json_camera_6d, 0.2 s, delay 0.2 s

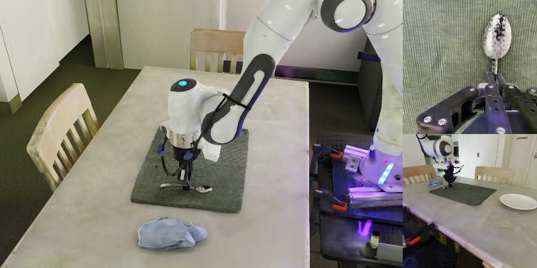R -44 157 1292, 0 82 57, -16 56 -81, 7. Camera 892, 1 -82 -57
{"arm": {"position": [-0.044, 0.157, 1.292], "rotation": [0.986, 0.092, -0.137, -0.164, 0.559, -0.812], "gripper": 0.007}}

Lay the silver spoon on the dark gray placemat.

{"arm": {"position": [-0.046, 0.158, 1.294], "rotation": [0.986, 0.102, -0.135, -0.169, 0.566, -0.807], "gripper": 0.000}}
